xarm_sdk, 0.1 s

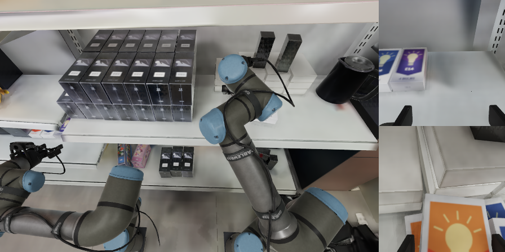R 519 -258 667, 55 -34 -76, -23 -94 25, 88. L 376 676 424, 85 0 -53, 0 -100 1, 88. Camera -57 -76 1187, 60 6 -80, 5 -100 -3
right.set_servo_cartesian([518.6, -257.6, 666.9, 161.4, -36.8, -2.5])
right.set_gripper_position(850)
left.set_servo_cartesian([375.6, 675.8, 423.8, 179.4, -57.9, 0.4])
left.set_gripper_position(850)

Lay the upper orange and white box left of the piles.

right.set_servo_cartesian([518.0, -247.8, 666.2, 161.4, -36.7, -2.4])
